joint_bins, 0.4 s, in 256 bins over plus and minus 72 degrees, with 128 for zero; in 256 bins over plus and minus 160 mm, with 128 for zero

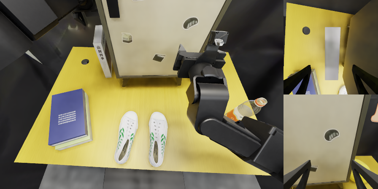R joints -21 25 58 -124 13 -63 54, 524 -134 392, 100 -5 -7, -5 -100 -1, 76. L joints 75 -20 -71 45 71 30 -75, 778 237 319, 24 3 -97, 13 -99 0, 76. Torso joints 12. Base. Camera 217 25 651, 50 -1 -87, 0 -100 1

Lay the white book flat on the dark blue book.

128 128 128 128 128 128 128 194 125 131 128 119 128 119 135 194 128 128 128 128
